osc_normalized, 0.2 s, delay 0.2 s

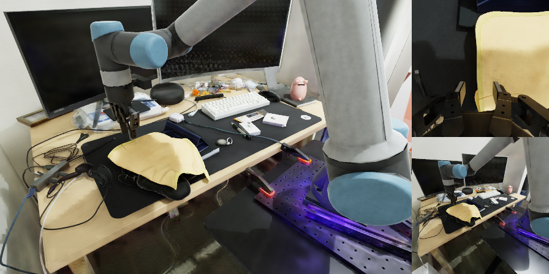R 568 258 98, 0 1 -100, -100 4 0, 41. Camera -8 545 443, 56 -64 -52, -75 -66 0

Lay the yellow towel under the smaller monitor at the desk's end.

[0.004, 0.000, -0.016, 0.000, 0.000, 0.000, 0.03]
